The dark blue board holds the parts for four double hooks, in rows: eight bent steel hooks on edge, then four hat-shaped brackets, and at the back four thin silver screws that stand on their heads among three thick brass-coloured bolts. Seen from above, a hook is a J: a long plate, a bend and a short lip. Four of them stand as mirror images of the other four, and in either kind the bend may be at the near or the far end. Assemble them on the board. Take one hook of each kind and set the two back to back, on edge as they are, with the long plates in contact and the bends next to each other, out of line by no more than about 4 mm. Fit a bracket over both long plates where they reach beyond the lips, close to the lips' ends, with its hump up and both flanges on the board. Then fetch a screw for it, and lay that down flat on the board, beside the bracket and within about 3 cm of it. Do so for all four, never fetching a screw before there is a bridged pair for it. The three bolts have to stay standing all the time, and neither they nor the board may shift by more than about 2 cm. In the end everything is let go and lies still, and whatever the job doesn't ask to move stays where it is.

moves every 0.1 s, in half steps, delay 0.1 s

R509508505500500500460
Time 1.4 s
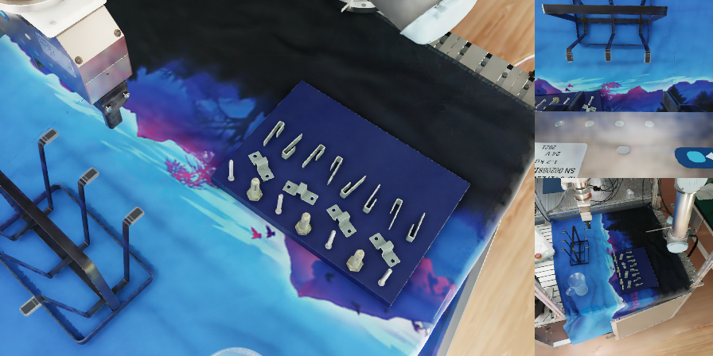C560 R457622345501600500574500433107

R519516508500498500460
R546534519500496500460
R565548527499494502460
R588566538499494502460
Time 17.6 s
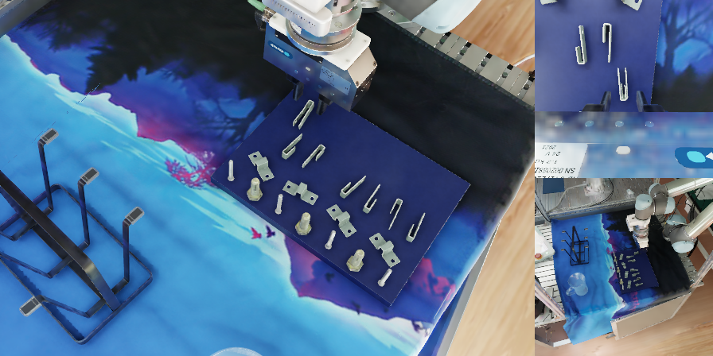C560 R526669379500600500579500439035

R517490511500500500489
R524496515500500500489
R523502513500500500494
R518502510
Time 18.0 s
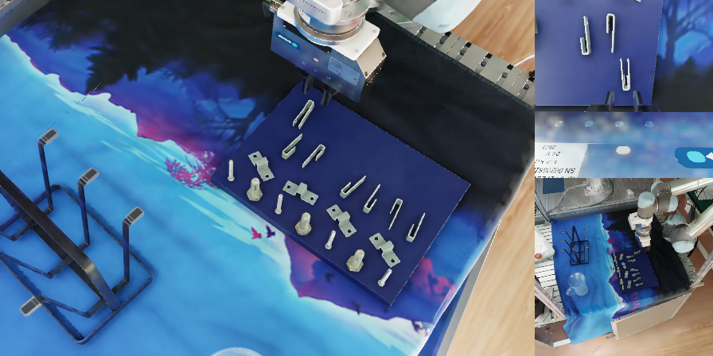C560 R530668381500600500579500439026

R509502505
R505502504
R502504501
hold
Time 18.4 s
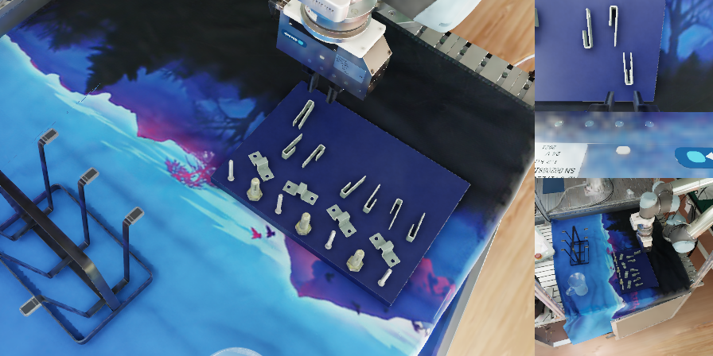C560 R530668382500600500579500439026

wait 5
R497500497507498498493
R493500496513496493493
R482498490527490483500
R476498485537484473500
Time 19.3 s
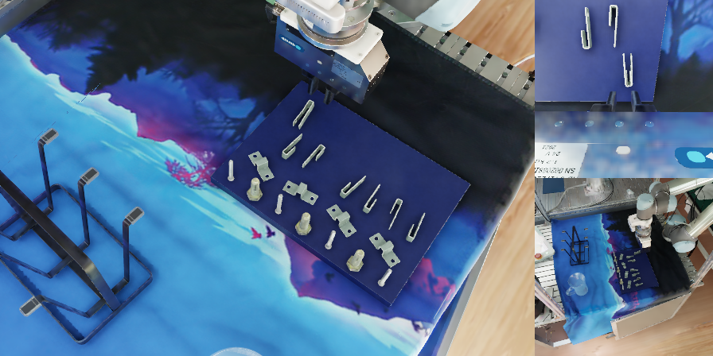C560 R530668381503600506580501440020

R477502484533486475500
R485506490524490483500
R493510496508496494500
R497514497
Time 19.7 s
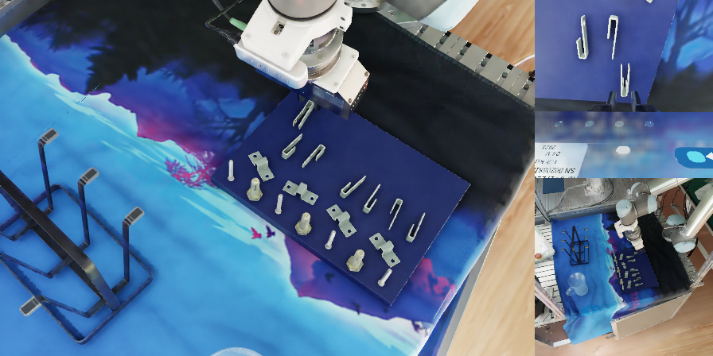C560 R526669379515595525585500447020

R498514499
R500512500
R500506500
R500504500
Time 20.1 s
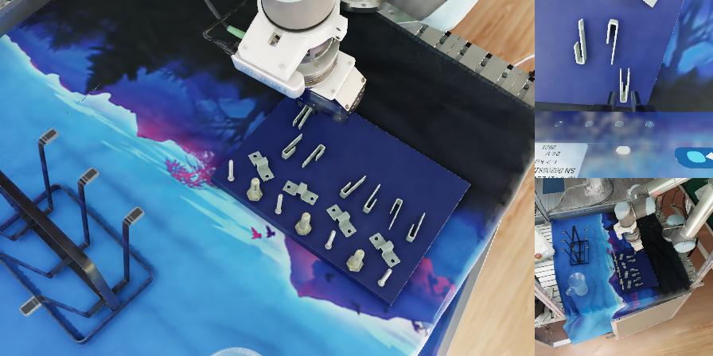C560 R526671379515596525585500447020

R500502500500500500488
R500500500500500500488
R500500500500500500494
hold
